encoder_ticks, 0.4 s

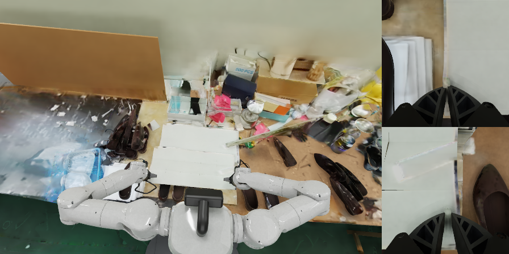R joints -6 -25 -35 -124 130 12 -55, 301 -214 114, 23 0 -97, 0 -100 0, 8. L joints 15 -4 23 -121 -114 30 40, 298 331 112, 23 0 -97, -1 -100 0, 8. Camera -88 36 1347, 53 3 -84, 8 -100 1
1979,1768,1655,633,3524,2190,1418,8,2218,2007,2308,673,747,2393,2503,8

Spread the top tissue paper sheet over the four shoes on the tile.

1969,1799,1637,578,3494,2164,1403,0,2232,2057,2322,626,782,2378,2499,0
